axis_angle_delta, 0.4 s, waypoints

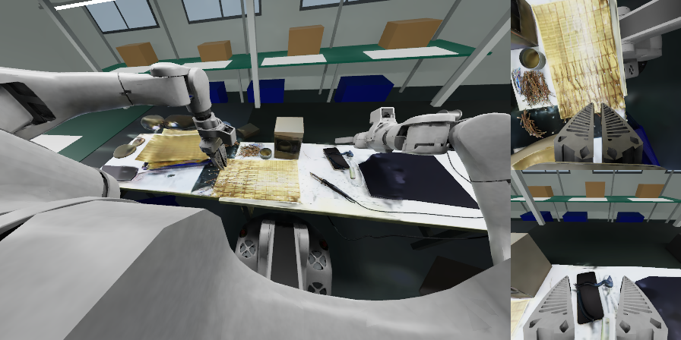R 460 -275 132, 76 1 -65, 2 -100 0, 119. L 276 289 113, 0 0 -100, -99 17 0, 15. Base. Head 11 49. Camera -122 37 569, 64 17 -75, 16 -98 -9

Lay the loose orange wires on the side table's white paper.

right position: 0.0 0.0 0.1; rotation: -0.19 -0.87 0.45 0.1
left position: -0.1 0.0 0.0; rotation: -0.02 0.99 0.12 0.4; gripper: 1.5
base: 1.9 -0.6 0.1
head: 0.0 -0.1
